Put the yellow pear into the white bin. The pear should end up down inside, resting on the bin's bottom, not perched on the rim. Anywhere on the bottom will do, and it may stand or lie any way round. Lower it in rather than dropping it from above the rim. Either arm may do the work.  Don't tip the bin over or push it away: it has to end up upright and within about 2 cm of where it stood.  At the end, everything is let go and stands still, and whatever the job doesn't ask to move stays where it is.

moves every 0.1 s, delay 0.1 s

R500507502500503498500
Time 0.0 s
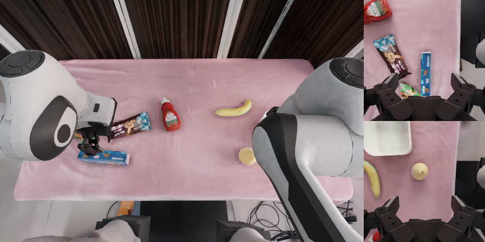C567 R561641294501600499498499400085e556556176 L435642299500600498493498400085e429556182

R500515503501506495500
R500532507500512490500
R500543510498517487500
R500552513496520485500
R500553515496522484500
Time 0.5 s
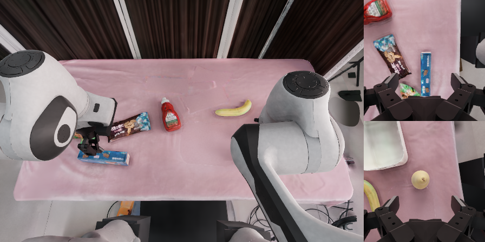C567 R561656296515599495477499403085e552553186 L435642299500600498493498400085e429556182

R501549514495521485500
R500545514494519487500
R501531511495513491500
R501519508496508494500
R501504503499504496500
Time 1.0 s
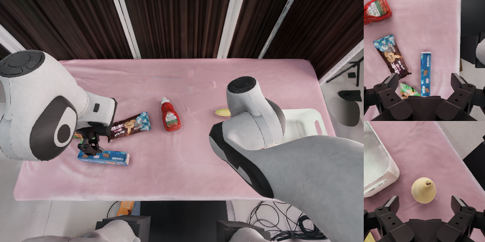C567 R561679301532592478446499416085e551548219 L435642299500600498493498400085e429556182

hold
hold
hold
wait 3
R502510498
R503520497
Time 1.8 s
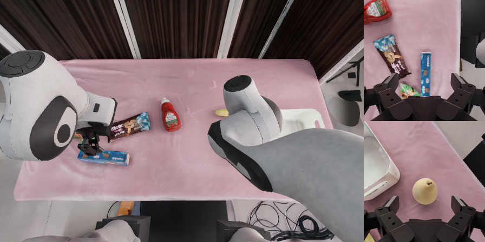C567 R561680302534591477444500417085e552549223 L435642299500600498493498400085e429556182

R506540496
R509550496
R509547496
R507537498
R504523500
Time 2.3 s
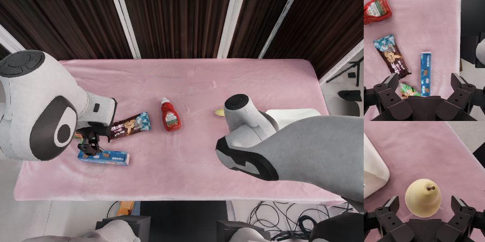C567 R565701299534591477444500417085e557552238 L435642299500600498493498400085e429556182

R503519500
R503513501
R502510501
R501505501500500500460
R500503501500500500460
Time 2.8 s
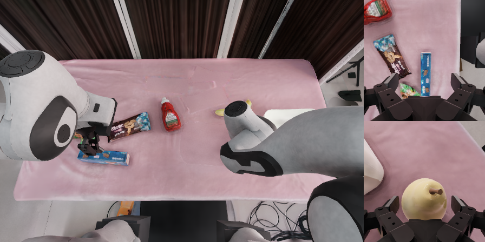C567 R566707298534591477444500417083e560555245 L435642299500600498493498400085e429556182

R500501502500500501460
R500501501500500501460
R500501500500500500460
R500501500500500500460
R500501500500500500460
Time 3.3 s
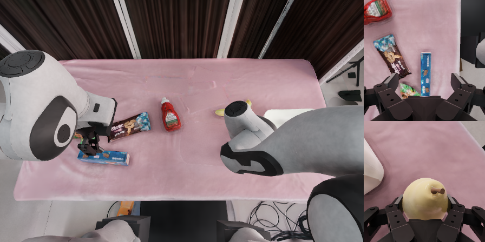C567 R566708298534591477445500417064e559554244 L435642299500600498493498400085e429556182

R500494500500500500460
R500487500
R500469500
R499457499
R503445500500501500490
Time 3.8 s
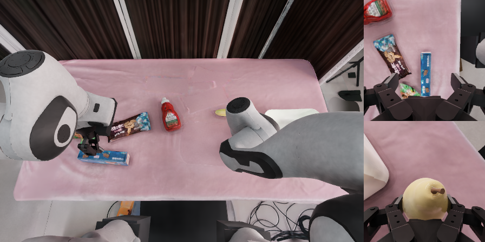C567 R566700299534591478445500417064e558552238 L435642299500600498493498400085e429556182

R507441501499503500490
R522446508499508501490
R532454515499513501490
R546475522499517501490
R550487525499518500490
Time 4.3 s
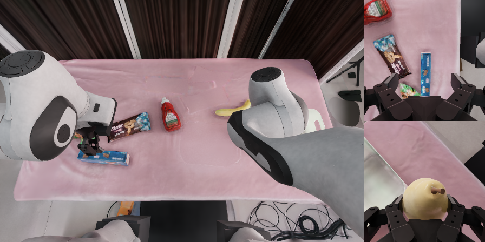C567 R580672305529592472430500429064e555549224 L435642299500600498493498400085e429556182

R551499526499519500490
R552501526499519500490
R548501525499518500490
R544501524499517500490
R530500517500512500490
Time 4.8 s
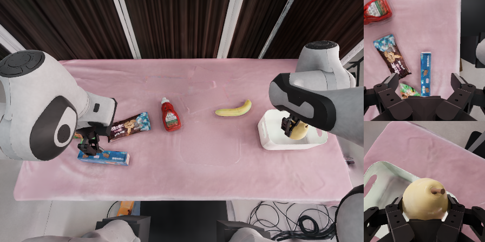C567 R605674316518591464411500455064e566553239 L435642299500600498493498400085e429556182

R519498512500507500490
R505497504
R499497502
R497499500
R498499500
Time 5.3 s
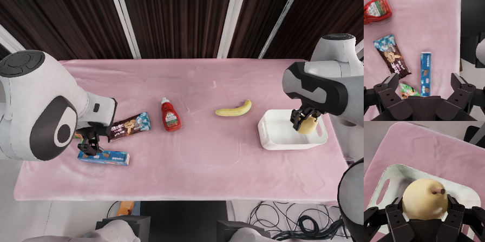C567 R612674320515591462407500464064e570556245 L435642299500600498493498400085e429556182

R498499500
R498498500
R498498500
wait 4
R500508500
R501517500499500501490
R501536501
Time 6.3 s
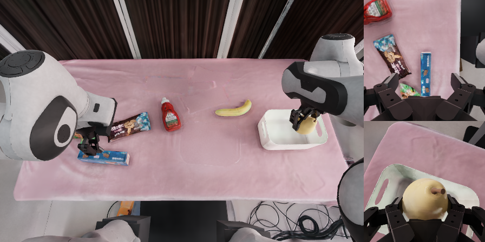C567 R612675320514591462407500464064e571557246 L435642299500600498493498400085e429556182

R503547503
R503549502
R502545501
R501534501
R501528501
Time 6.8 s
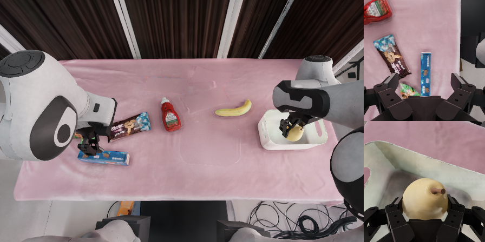C567 R612699321513591461407498464064e576564257 L435642299500600498493498400085e429556182

R501518501
R502514501
R502511501
R502510501
R501505501
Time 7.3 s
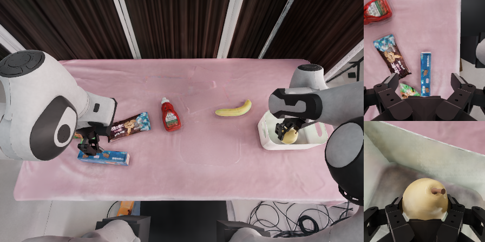C567 R612706321514591461407498464064e578567261 L435642299500600498493498400085e429556182

R501501501
hold
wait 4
R501501500500500499522
R501501500501500499522
R500494500501500499522
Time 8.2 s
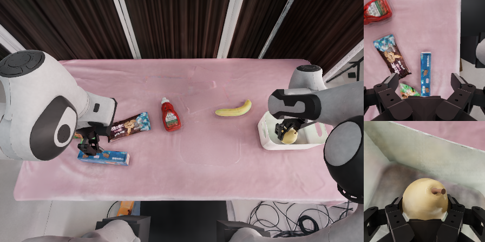C567 R612707321515591462407500464070e578567260 L435642299500600498493498400085e429556182

R500486499500501500515
R499467499500500500506
R498456499
R497443499
R497438498
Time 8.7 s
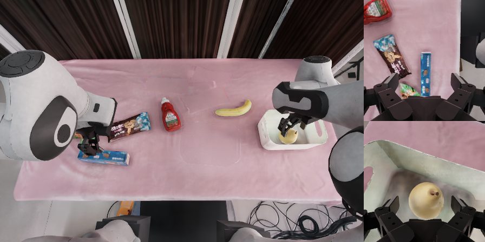C567 R613690321515591462407501464085e574561253 L435642299500600498493498400085e429556182

R498439499
R498444499
R498462499
R498475499
R498491499
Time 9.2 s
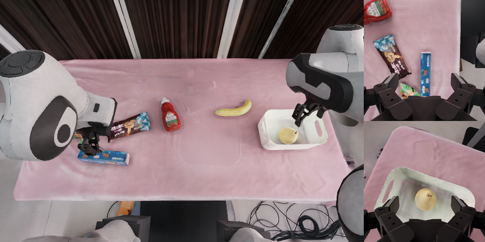C567 R613666321515591462407501464085e569555243 L435642299500600498493498400085e429556182

R499497499
hold
hold
hold
hold
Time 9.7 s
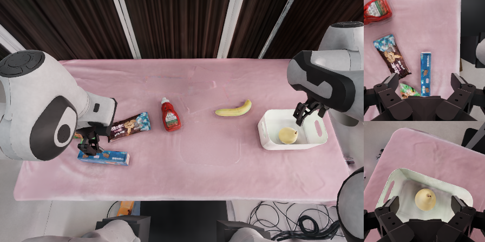C567 R613665321515591462407500464085e568554242 L435642299500600498493498400085e429556182

hold
hold
hold
hold
hold
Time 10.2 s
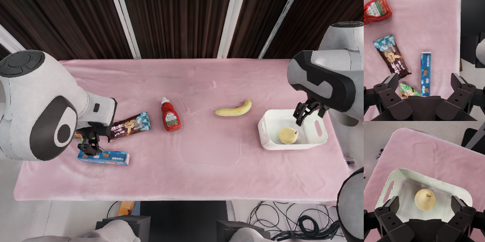C567 R613665321515591462407500464085e568554242 L435642299500600498493498400085e429556182

hold
hold
hold
hold
hold
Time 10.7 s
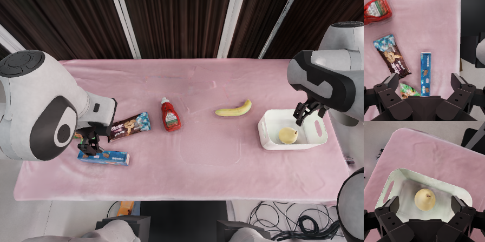C567 R612665321515591462407500464085e568554242 L435642299500600498493498400085e429556182

done
